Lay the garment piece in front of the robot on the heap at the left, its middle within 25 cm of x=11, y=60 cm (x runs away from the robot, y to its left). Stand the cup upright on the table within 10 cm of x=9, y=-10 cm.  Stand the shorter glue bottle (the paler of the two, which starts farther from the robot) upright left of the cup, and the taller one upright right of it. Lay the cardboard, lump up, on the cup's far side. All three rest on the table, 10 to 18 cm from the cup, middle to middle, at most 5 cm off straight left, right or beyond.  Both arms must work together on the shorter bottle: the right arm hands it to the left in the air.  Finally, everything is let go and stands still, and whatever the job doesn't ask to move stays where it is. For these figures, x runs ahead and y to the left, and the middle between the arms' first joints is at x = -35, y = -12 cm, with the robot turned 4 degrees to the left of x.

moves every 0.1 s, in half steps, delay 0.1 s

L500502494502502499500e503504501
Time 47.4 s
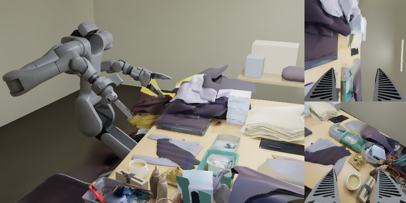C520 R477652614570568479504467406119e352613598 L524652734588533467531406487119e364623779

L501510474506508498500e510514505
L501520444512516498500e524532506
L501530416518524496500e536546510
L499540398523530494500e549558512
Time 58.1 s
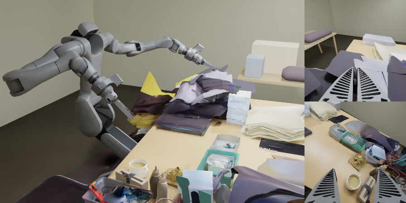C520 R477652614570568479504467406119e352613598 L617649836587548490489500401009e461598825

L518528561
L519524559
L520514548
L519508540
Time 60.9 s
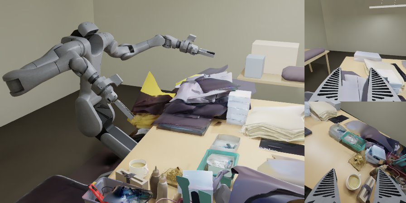C520 R477652614570568479504467406119e352613598 L609620828594525477476500403080e446606829

hold
hold
L498506484504504499500e498500501
L494526432511514500500e496500501
L487558358520526503500e494500502
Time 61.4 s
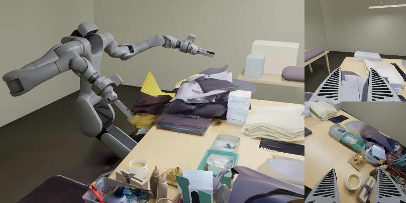C520 R477652614570568479504467406119e352613598 L609622823593525474473503404080e446606829

L464590292525540506500e492502501
L429616241524550506500e488502502
L379634203520558508500e482502504
L412584317510536505500e488500502
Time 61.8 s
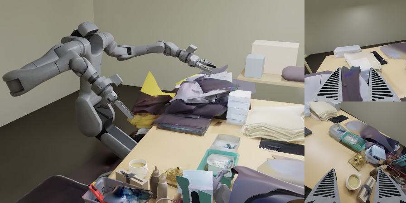C520 R477652614570568479504467406119e352613598 L595644772579535450442516420080e444606830

L381582314504540505500e486500503
L309598246498554507500e482502502
L353568317498538507500e486500503
L340546341495534508500e484500504
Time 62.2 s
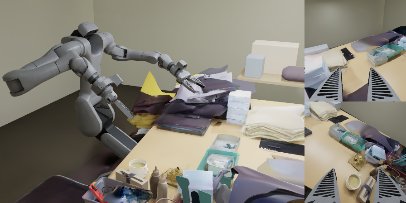C520 R477652614570568479504467406119e352613598 L570658737562538432423514438080e441607830

L285540308487544511500e482500502
L346524369488530509500e486500503
L366502402489522506500e486498503
L354494398488524507500e486500503
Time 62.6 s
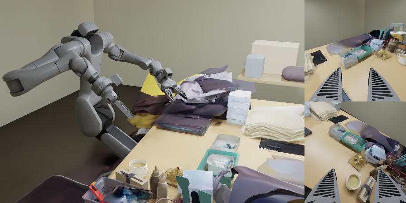C520 R477652614570568479504467406119e352613598 L538664708542537417410506457080e439607831

L379492419488520507500e488500502
L453494470494506502500e494500502
L489496493
hold
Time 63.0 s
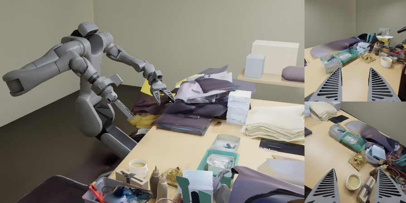C520 R477652614570568479504467406119e352613598 L520663696533533411406501466080e437607831

hold
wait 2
R502502499e500500500
R507510495504500501500e498500501
R512522491511500502500e495500504
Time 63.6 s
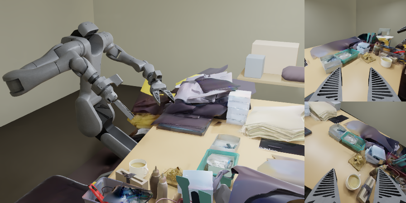C520 R478653614570568480504468405119e352613598 L520663696533533412406501465080e437607831

R514534486514502503500e493500505
R516542479517504505500e491500505
R514550476519502506500e489498506
R511558471519500506500e488498507
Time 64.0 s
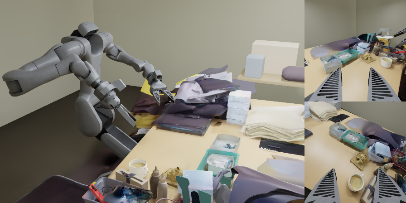C520 R480659611568572486504477403119e351614599 L520663696533533412406501465080e437607831

R503568467518500508500e486498509
R493574464519500510500e488498509
R487576464517498511500e486498509
R475576467515498512500e486496509
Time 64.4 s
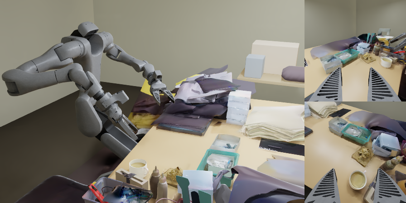C520 R481675603563577497507491401119e348613600 L520663696533533412406501465080e437607831

R468574469512496510500e486496509
R463568475510496511500e488496509
R463560480509498512500e491498505
R469544486505498509500e495498504
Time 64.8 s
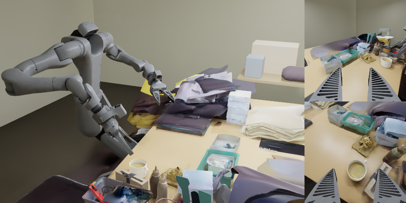C520 R475687599558581504509498400119e346613602 L520663696533533412406501465080e437607831

R480526492504498505500e494498502
R491512499e498498501
R497506499
hold
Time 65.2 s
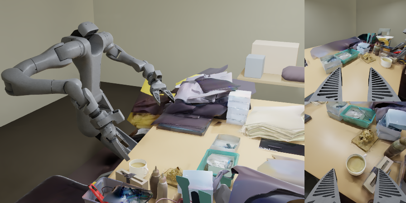C520 R472691597555583506510501401119e345612602 L520663696533533412406501465080e437607831

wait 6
R507510502
R513520502
R520518497
R522516496
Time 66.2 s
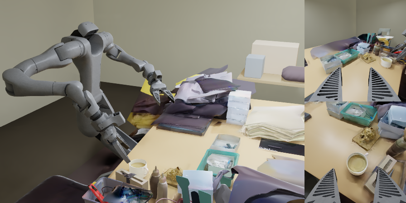C520 R473695598555583507511502401119e347613601 L520663696533533412406501465080e437607831

R522518496
R523518498
R523518498
R523516498
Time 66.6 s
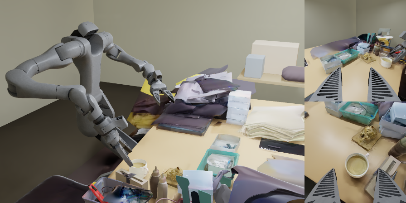C520 R476701598555583507511501401119e350613599 L520663696533533412406501465080e437607831

R523516498
R525516497
R525516497
R524516496e519516495
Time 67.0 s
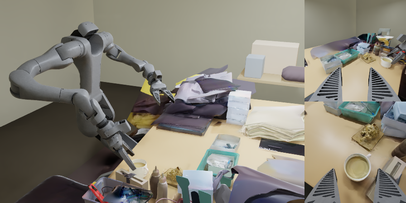C520 R479706599555583507511502401119e353614597 L520663696533533412406501465080e437607831

R524516496e518522498
R527512492
R527514492
R527512492
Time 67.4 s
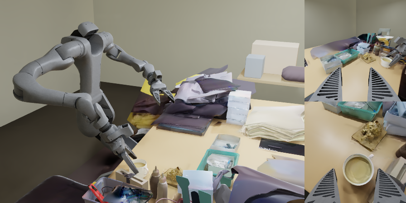C520 R482711599554584507511502401119e356616597 L520663696533533412406501465080e437607831

R521502492499500498493e511516500
R512494493499500498493e504518505
R508494497499502498486
R503496501500502500486
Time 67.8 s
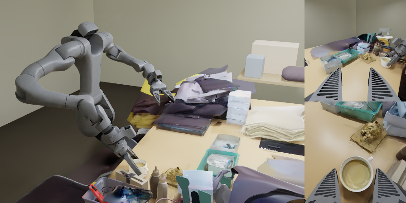C520 R485711599555583507511501401106e358617596 L520663696533533412406501465080e437607831

R500498500500500500486
R500498500500500500486
R502498499500500500493
R502498499500500500493
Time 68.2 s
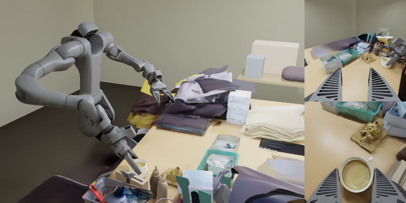C520 R484711599555583507511501401103e358618596 L520663696533533412406501465080e437607831

R500486500500500500493
R500476500
R499474503
R496474506e495514510
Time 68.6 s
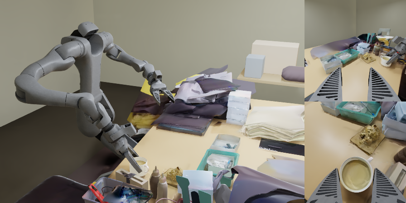C520 R485707598555583507511501401103e358618597 L520663696533533412406501465080e437607831

R498476505e495518510
R502472506
R504470505
R500470511
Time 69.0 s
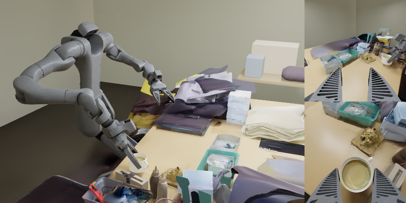C520 R485702599555583507511501401103e358619597 L520663696533533412406501465080e437607831

R499472509
R497478510
R498488505
R501496502
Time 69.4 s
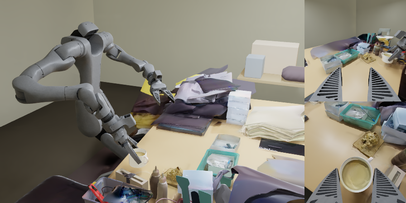C520 R484697601555583507511501401103e358619597 L520663696533533412406501465080e437607831

hold
hold
hold
R503500501e501504502
R507506512502498499490e505510502
